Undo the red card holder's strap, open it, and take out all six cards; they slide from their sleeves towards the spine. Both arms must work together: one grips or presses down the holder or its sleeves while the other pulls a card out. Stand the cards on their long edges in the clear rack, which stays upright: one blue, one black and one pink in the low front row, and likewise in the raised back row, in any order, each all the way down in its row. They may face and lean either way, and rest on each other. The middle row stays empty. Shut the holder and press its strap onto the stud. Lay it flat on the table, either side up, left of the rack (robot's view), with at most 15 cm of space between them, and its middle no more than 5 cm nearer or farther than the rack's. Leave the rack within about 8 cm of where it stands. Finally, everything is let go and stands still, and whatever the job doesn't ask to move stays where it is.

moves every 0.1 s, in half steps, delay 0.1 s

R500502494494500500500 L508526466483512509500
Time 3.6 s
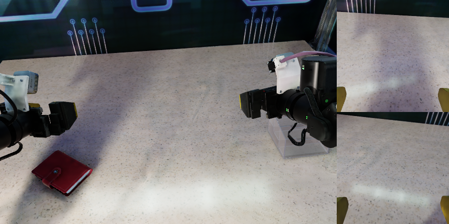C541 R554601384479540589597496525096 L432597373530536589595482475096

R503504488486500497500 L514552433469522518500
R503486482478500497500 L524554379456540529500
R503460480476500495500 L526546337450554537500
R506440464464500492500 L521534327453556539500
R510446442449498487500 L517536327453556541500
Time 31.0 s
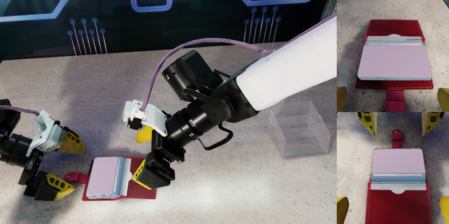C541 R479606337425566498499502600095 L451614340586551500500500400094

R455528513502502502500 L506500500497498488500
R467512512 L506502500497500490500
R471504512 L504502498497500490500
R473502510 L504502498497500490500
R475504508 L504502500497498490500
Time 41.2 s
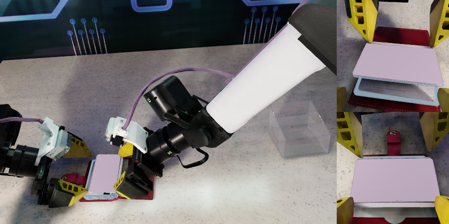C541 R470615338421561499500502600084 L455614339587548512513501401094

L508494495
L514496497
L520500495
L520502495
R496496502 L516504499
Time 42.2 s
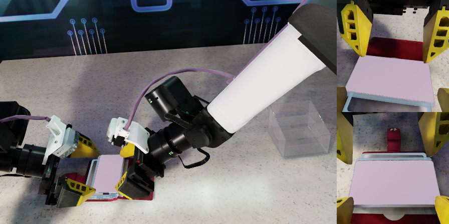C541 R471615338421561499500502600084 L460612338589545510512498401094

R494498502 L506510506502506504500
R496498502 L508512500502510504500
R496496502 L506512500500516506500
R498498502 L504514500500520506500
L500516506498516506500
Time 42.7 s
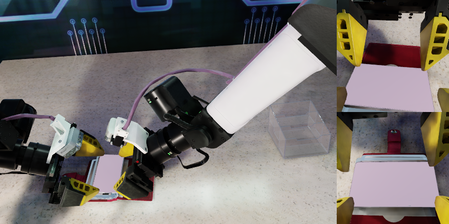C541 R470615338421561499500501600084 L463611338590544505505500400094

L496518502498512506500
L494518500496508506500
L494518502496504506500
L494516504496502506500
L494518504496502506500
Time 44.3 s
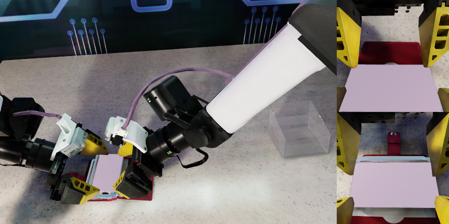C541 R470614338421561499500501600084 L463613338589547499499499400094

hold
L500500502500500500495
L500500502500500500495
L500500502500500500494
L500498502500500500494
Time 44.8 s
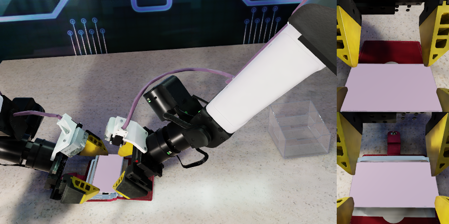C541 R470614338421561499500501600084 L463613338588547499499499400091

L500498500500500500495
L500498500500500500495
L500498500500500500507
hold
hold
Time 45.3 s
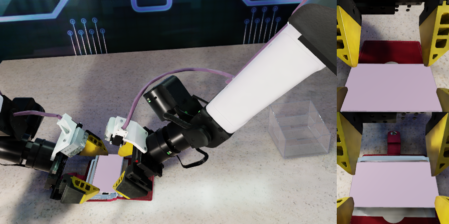C541 R470614338421561499500501600084 L463613338588547499499499400091

hold
R504502498
R510500497500498500500
R522500495
R536500494
R557500493
R575498493500498500500
R581498493
R576498495
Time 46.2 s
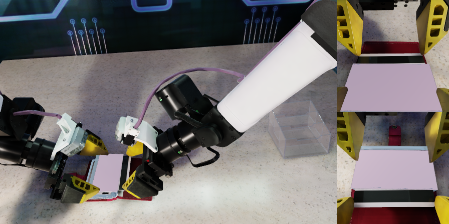C541 R478614339420561498499501600084 L463613338589546499499499400091

R555496493
R537494492500500500500
R521494487
R515494487
R515494489
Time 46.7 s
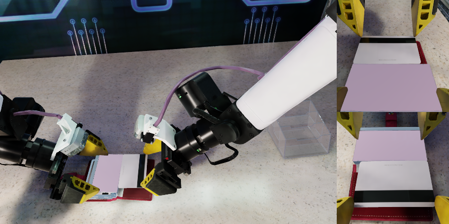C541 R484614339421561500500501600084 L463613338588547499499499400091

R515496489
R515498489
R515498487
R511498489
R506500494
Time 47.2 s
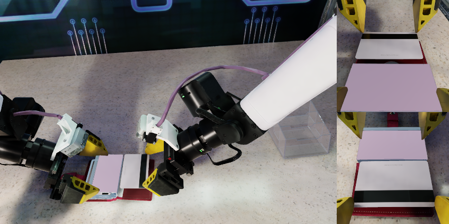C541 R485614338421561499500501600084 L463614338588547499499499400091

hold
hold
hold
R527502492485512485500
R551504485472524470500
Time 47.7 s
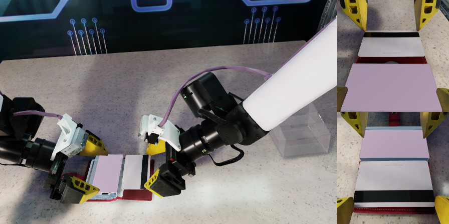C541 R486614338421561499500502600084 L463614338588547499499499400091

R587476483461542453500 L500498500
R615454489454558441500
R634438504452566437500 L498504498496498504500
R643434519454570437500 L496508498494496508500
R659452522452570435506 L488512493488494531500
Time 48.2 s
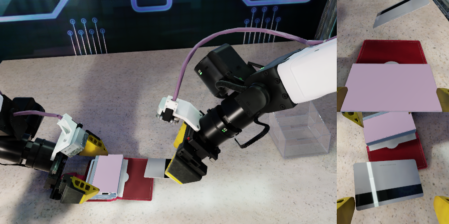C541 R501602337435576502525519595081 L463614338588547499499499400091

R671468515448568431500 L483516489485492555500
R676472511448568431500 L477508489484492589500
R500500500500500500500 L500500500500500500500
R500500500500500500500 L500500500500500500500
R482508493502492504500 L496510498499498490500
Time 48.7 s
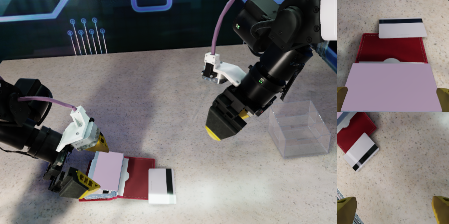C541 R522594343455589504558526577078 L463611338578562499501498400091

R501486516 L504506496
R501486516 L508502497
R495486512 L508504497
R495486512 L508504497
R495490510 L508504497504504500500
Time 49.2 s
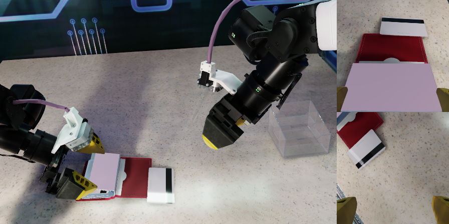C541 R520594343453588504556526578078 L462612338580560500503496400091

R500496504 L506502498
hold
R502506498
R502506500
R502504500
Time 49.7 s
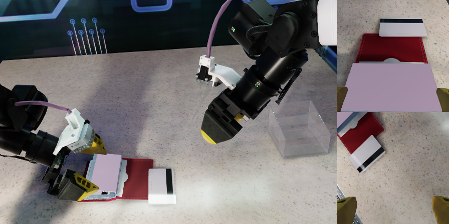C541 R520593343453588505556525579078 L462612338580560499501497400091

R500504502
R500504502
R484506505512488507514
R469506508525472516500
R448516501542450527500
R433526490554432537494
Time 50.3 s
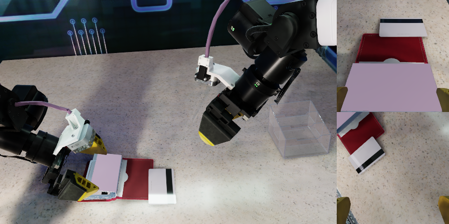C541 R518594345450586507549521585092 L462612338580560499501497400091

R423532475559422544500
R417526475563420548504
R419526481553434543509
R423534487542450535506
R433542490525470524500
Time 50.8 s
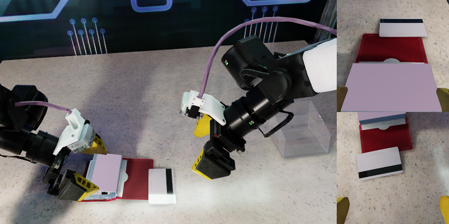C541 R507604339433574503507503600094 L462612338580560499501497400091

R445548489511484515500
R463532488505490510500
R477522489503494508500
R489512489502498506500
R493510488
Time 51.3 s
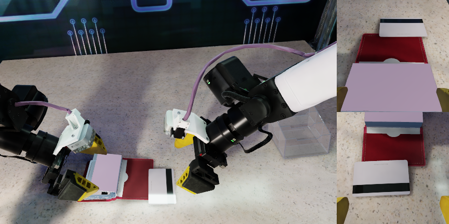C541 R501610338430572500499499600094 L462612338580560499501497400091

R495512488
R497512488
R497512486
R499512486
R499510490
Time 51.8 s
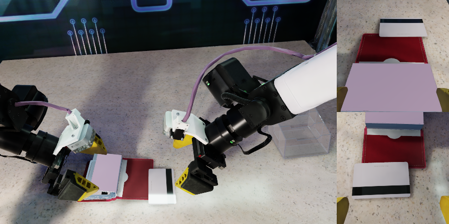C541 R501611337430571500499499600094 L462612338580560499501497400091

R498502496
R496498500
hold
hold
hold
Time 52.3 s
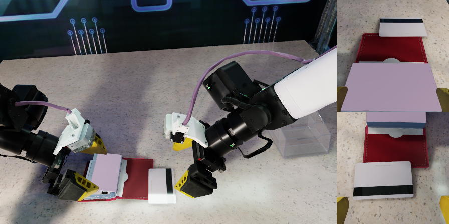C541 R500612337429571501499499600094 L462612338580560499501497400091

hold
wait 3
R496504498
R492506498500498502500
R485514491
R479520489500498502500
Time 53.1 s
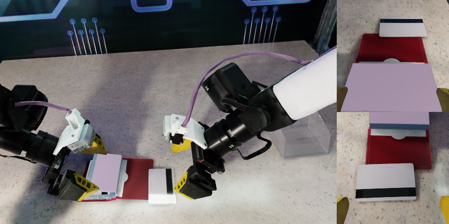C541 R500612336429570499498499600094 L462612338580560499501497400091

R475524488
R474526494502498502500
R482524503
R488524507
R493520510504502500500
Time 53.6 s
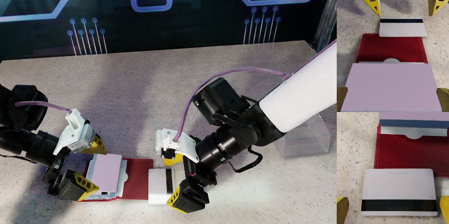C541 R496618332429570495495502600094 L462612338580560499501497400091

R495518510
R497514510502502498500
R502512506
R504512504
R504508504
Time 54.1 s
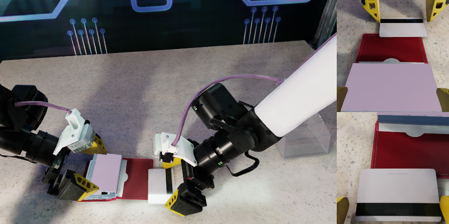C541 R495620332428569495495501600094 L462612338580560499501497400091

R504508504
R504508504
R504510504
R504508504
R504508504
R506508502
R506508502
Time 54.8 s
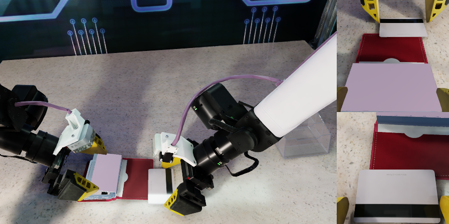C541 R495620333428569496495501600094 L462612338580560499501497400091

R506508502
R506508502
R506508502
R506508500
R506508500500502496495
R506506500498502496495
R506506498498502496494
R504506498498502496494
R504504496498500498494
R504504498498500498494
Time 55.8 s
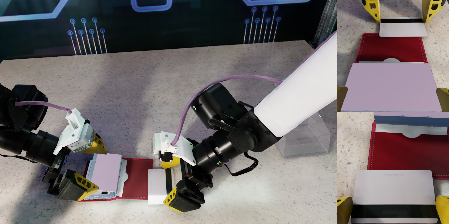C541 R494620333428569496495500600085 L462612338580560499501497400091

R504504496498500498494
R504504496498500496495
R504504496498500498495
R504504496498500498507
R504504496
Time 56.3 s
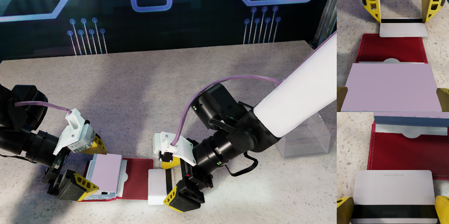C541 R494620333428569496495500600084 L462612338580560499501497400091

R504504496
R504504496
R504504496
R502504496
R504504496
R504504496
R504504496
R502504496
R504504496
R504504496
R504504496
R506502494496500496500
R508498493496500494500
R510486493496500494500
R512476493496500496500
R512470495
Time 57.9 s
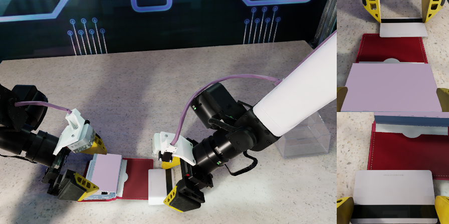C541 R495620333429570496495501600084 L462612338580560499501498400091

R508464497
R500464500500500504500
R494464504504500506500
R492464505503500508500
R492464507503500508500
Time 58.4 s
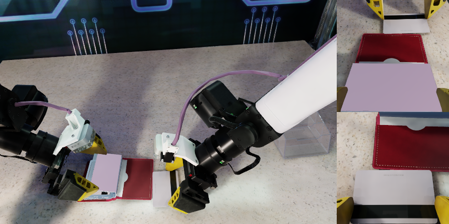C541 R497620332432573495495503600084 L462612338580560499501498400091

R490464507505500508500
R490464507505500510500
R487466509505500510500
R483468511505500512500
R483472513507500512500
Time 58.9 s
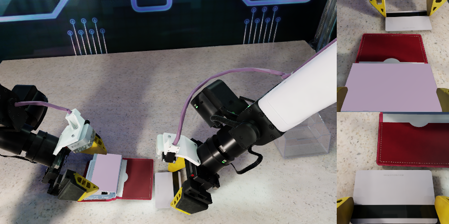C541 R498619331433574494496504600084 L462612338580560499501498400091

R483476511505498510500
R485480511505498510500
R485484509505498508500
R486486507503498508500
R488486505503498508500
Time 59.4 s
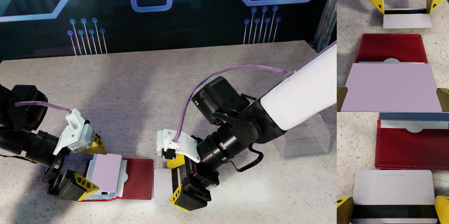C541 R497617332432573495496503600084 L462612338580560499501498400091

R490490503502498506500
R494494502
hold
hold
hold
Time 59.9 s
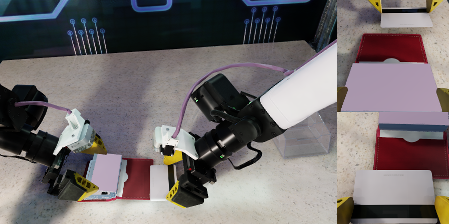C541 R496616333429570496495501600084 L462612338580560499501498400091

hold
R522500493489512487500
R543498485480522475500
R571472482470538462500 L498502498500500502500
R595452486463552450500 L496504498498500504500
R616442503461560446500 L490510495493496518500
